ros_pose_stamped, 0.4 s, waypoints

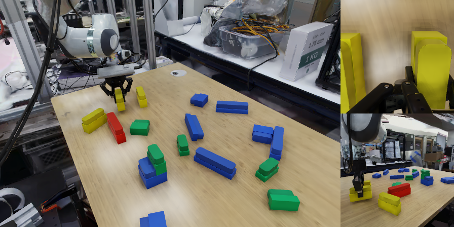R 481 446 38, -1 -1 -100, -95 30 0, 32. Camera 222 -383 512, 44 71 -56, 83 -55 -5
pose: {position: {x: 0.4807, y: 0.4457, z: 0.0381}, orientation: {x: 0.590, y: -0.808, z: 0.002, w: 0.005}}
gripper: {position: 0.0320}

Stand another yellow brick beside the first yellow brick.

pose: {position: {x: 0.4818, y: 0.4473, z: 0.0367}, orientation: {x: 0.588, y: -0.809, z: -0.001, w: 0.000}}
gripper: {position: 0.0000}
